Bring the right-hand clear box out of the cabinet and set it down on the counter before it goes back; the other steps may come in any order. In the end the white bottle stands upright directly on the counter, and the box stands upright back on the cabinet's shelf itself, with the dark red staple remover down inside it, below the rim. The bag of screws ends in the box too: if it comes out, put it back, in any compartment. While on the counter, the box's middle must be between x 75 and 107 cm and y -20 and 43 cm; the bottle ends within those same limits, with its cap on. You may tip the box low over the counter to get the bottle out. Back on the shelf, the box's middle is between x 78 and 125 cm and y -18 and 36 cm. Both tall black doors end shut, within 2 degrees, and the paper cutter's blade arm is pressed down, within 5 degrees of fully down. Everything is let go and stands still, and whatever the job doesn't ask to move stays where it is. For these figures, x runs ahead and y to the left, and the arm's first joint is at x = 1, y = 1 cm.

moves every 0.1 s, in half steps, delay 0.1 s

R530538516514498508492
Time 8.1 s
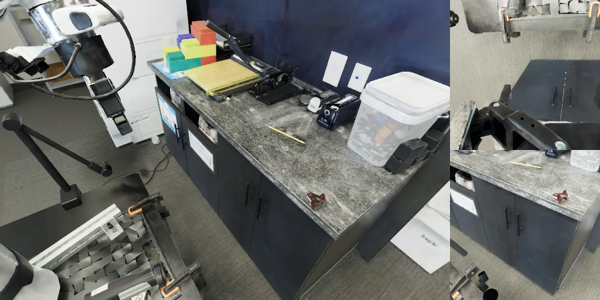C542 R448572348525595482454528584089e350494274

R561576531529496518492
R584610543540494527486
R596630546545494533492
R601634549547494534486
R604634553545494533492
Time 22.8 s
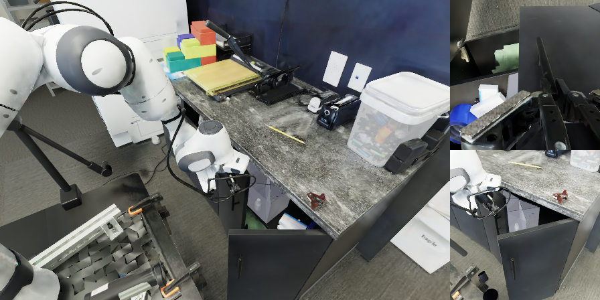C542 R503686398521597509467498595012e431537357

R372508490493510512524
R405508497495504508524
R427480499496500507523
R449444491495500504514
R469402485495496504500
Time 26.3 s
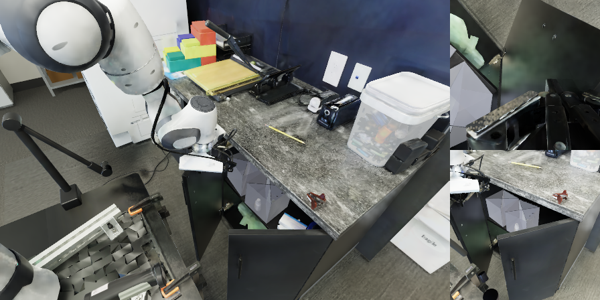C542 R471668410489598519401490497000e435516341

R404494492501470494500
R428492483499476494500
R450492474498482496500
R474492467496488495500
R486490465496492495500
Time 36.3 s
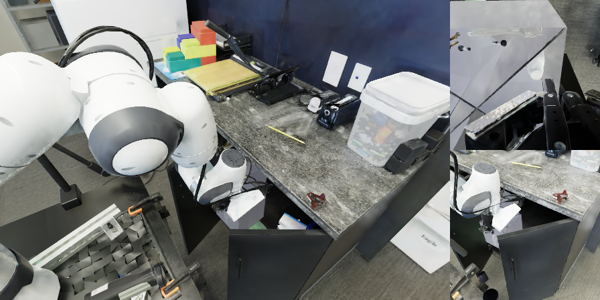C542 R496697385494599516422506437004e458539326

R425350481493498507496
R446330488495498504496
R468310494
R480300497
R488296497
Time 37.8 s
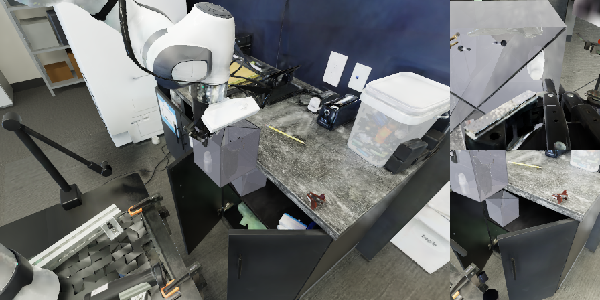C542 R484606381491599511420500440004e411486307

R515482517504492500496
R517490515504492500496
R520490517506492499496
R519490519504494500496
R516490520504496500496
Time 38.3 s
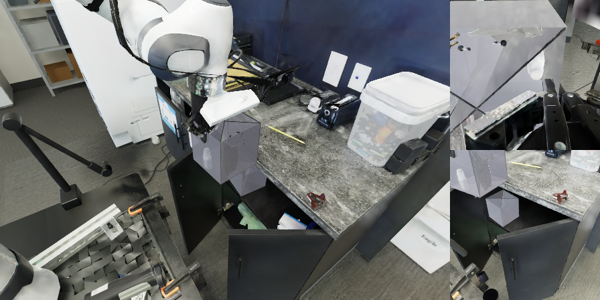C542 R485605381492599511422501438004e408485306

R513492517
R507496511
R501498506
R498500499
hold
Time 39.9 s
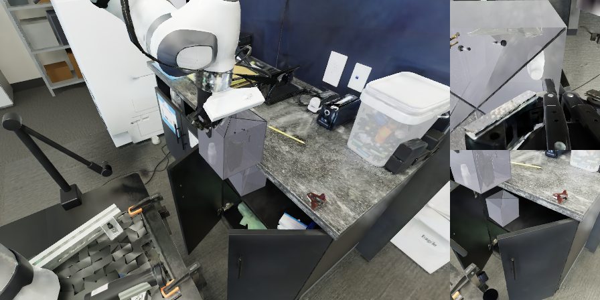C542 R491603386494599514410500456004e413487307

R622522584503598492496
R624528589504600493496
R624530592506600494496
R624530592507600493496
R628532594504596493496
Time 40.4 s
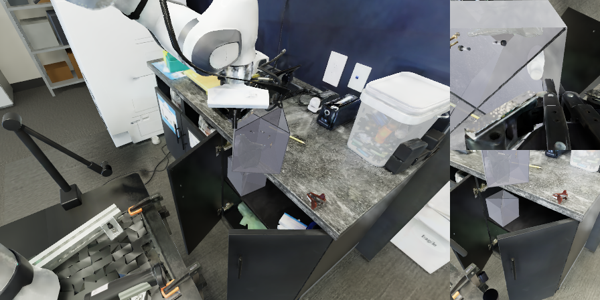C542 R510604398505599516402502519004e426494313

R629534595503592492496
R633540597500588493496
R635544597496586495496
R630550591495580497496
R626552586494574494496
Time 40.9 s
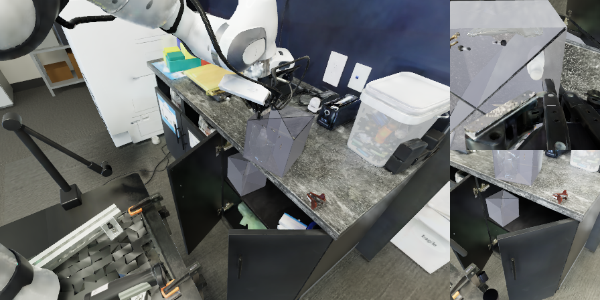C542 R531607413513598513428501569004e438508325

R605558570493556493496
R584562558493542493496
R560564540491526492496
R542564527491514492496
R528550515491508492496
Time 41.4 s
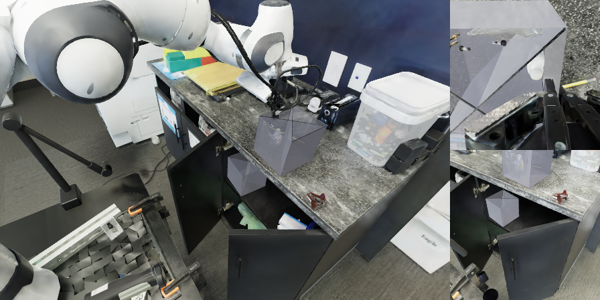C542 R544615422516598510448499586004e446524335

R518534509490504494496
R513520506490502494496
R508518503490502494496
R505520503490502494531
R503522502490502494531
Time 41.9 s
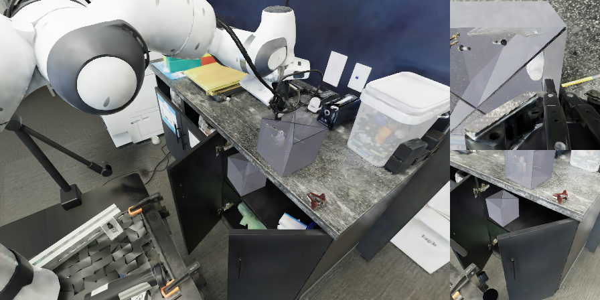C542 R546617422517598509449500586005e447528337

R502520504492502495530
R500520500493500496520
R499518497496500500511
R500514496
R500506496
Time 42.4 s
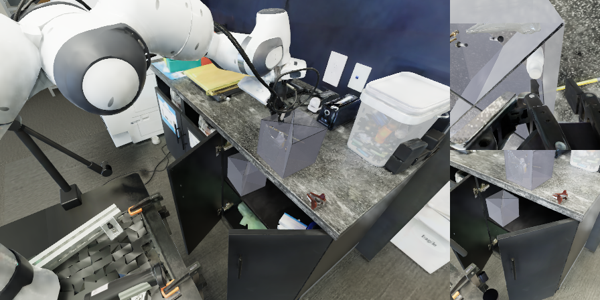C542 R546619423519598505450505586035e447530339

hold
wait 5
R490468496
R484436495
R478406493
R472386492
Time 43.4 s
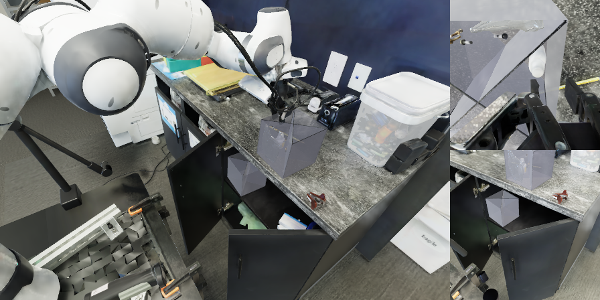C542 R546615423520598505450506587035e446529339

R472414492
R476450492
R479486492
R484506492
R484512492
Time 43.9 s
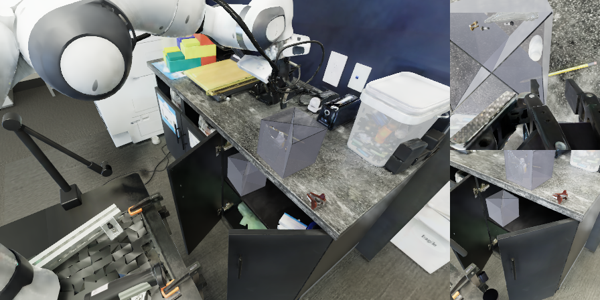C542 R545603423520598505450506587035e444523337

R485508493
R488502497
R491496499
R494492501
R499492502
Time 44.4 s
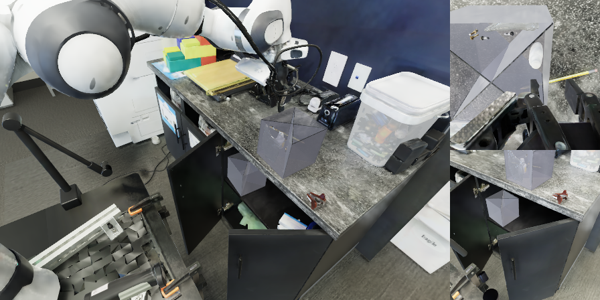C542 R543604422519598504450506586035e444522337

R501496503
hold
R502504504
R502504504
R502502504
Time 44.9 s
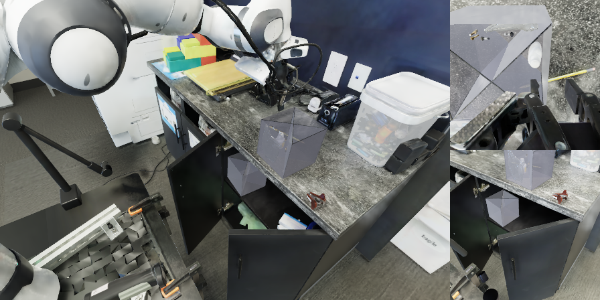C542 R543604422519598505450505587035e444521336

R502502504
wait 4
R514502485503500499500e506496490
R541502446507502497500e517484461
R571502391509502496500e527468423
R588496340511500493500e531450387
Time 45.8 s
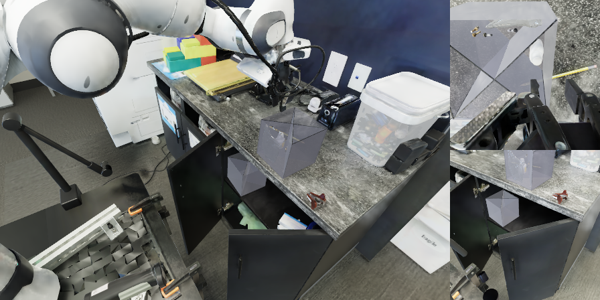C542 R547604418519598509450502587035e446520331

R586484313512498489500e523436366
R563476325508496486500e505430371
R527474370503496488500e491438402
R494482430498496492500e480452445
R477490476494496494500
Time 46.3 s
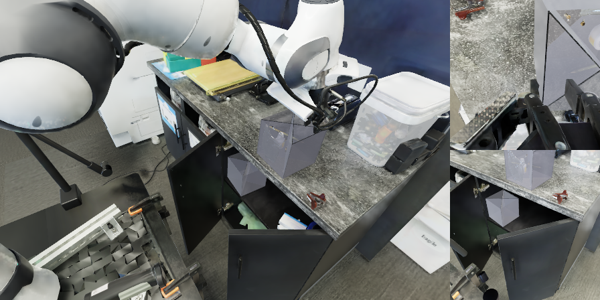C542 R564602389525595518451496587035e451514313

R473496497493496496500
R482496498493498496500
R492496490493500496500
R498496485493500496500
R499496487495502497500
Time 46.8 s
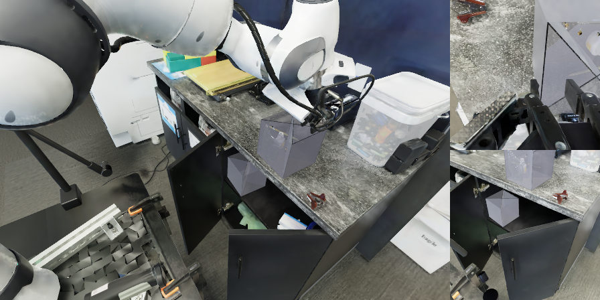C542 R560601390525595518448498585035e449511311

R500496488
R501498491
R501500494
hold
hold
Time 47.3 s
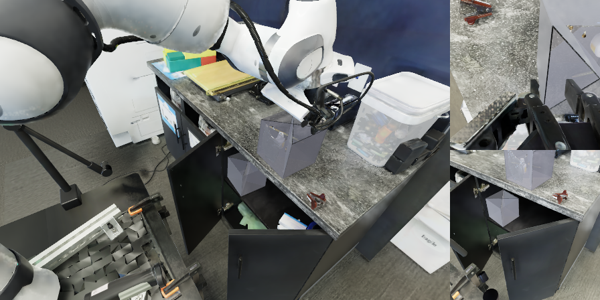C542 R560601388526595516449500586035e448511311

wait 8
R506530509
R512558515500502500500
R519578519
R522588521
R527582521
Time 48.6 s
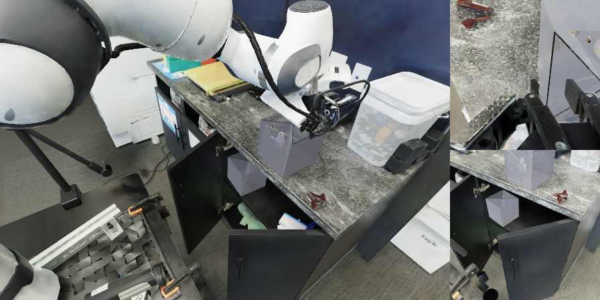C542 R560609389526595515450500587035e450513312

R532572520
R532546517
R528526515
R525510513
R521502511
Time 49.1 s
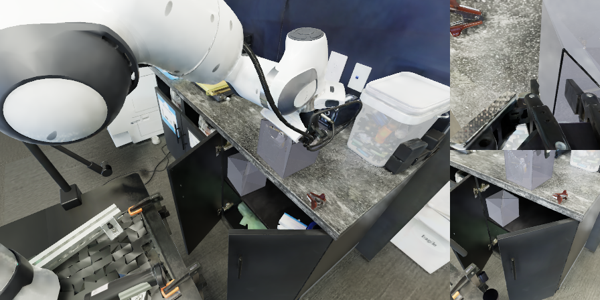C542 R562618390526595515450500586035e454519314

R516502508501502498465
R511504505500502500465
R504504500500500500467
R501502498499500502478
R498500496499500502488
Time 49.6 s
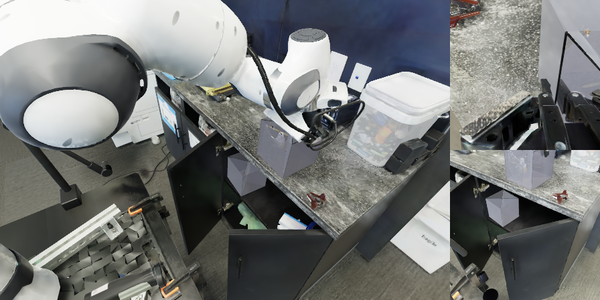C542 R565618392527595516450499587003e455521315

R497498498
R495498497
R495498497
R495498497
R495498497
R497498498
R497498498
R496478502488498493497
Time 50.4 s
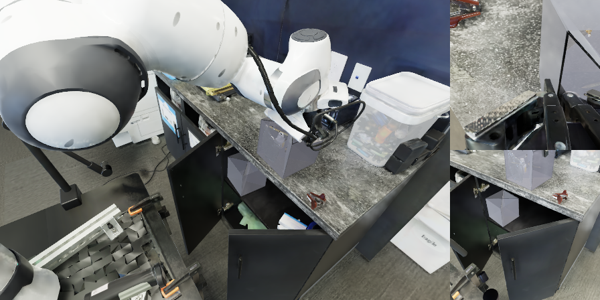C542 R565618392526595515450500587003e454521316

R496458507476496485497
R500434514462490474497
R502418520452484468497
R504412524449478461497
R505414527448476458497
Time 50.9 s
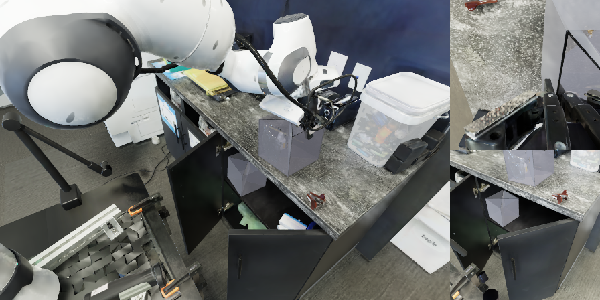C542 R565610395539592497445526579003e450519323

R504426528449472454497
R503434530450470452497
R498446529451468450497
R493456526454468450497
R485472521458464450497
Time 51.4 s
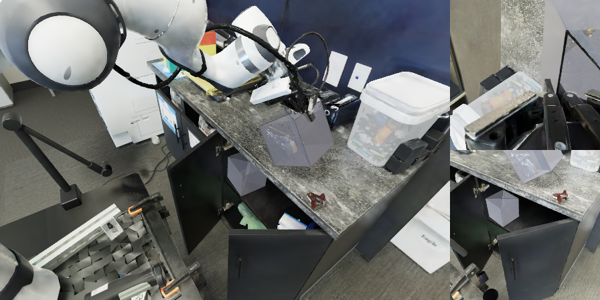C542 R566599402568570478448567552003e442518334

R479486515461462452497
R474498512463460453497
R469506511467458455497
R464518508471458456497
R460528508473458457497
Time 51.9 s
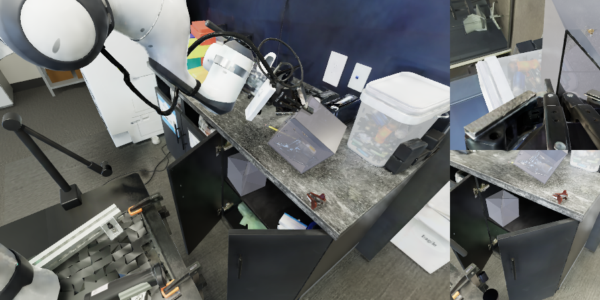C542 R566598406592534482469593521003e436518342

R458540502476462459497
R460548496476466459497
R461550494479470458497
R461552494479474458497
R461544494482480461497
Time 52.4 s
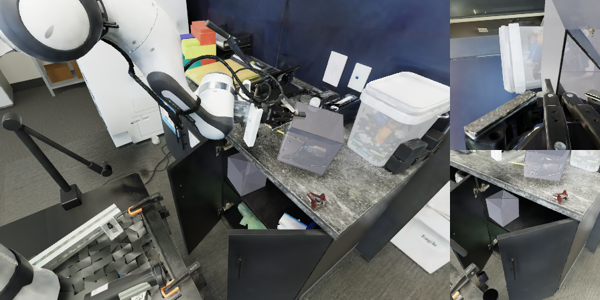C542 R561603407600503500497600503003e431521348

R462536497484486462497
R466526498485490464497
R469518497485494467497
R473516495488496471497
R478514493487498475497
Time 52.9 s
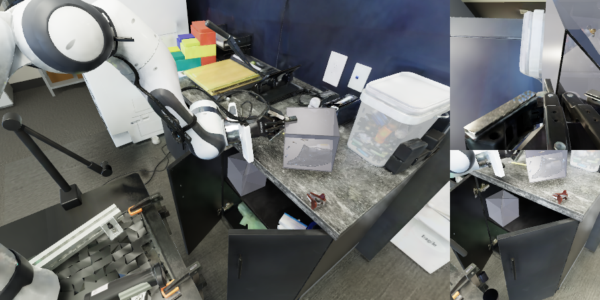C542 R556606408597478506522598497003e429530355

R484516492489500479497
R489516491490500482497
R493518493489500484497
R495518492489500484497
R495520492491500485497
